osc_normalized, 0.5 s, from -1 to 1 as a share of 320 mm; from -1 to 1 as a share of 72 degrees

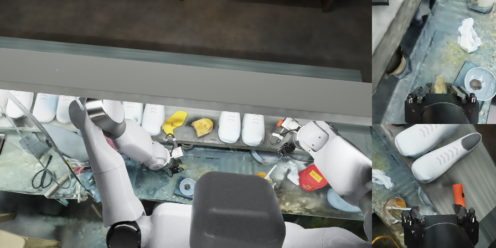R 386 -304 333, 28 -1 -96, 82 -51 25, 76. L 322 87 64, 14 -35 -93, -93 -36 0, 29. Camera -17 56 1360, 39 2 -92, 10 -99 2

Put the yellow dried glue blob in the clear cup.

[0.000, 0.000, 0.000, 0.000, 0.000, 0.000, -0.74, -0.202, -0.066, 0.078, -0.002, 0.005, -0.060, 0.68]
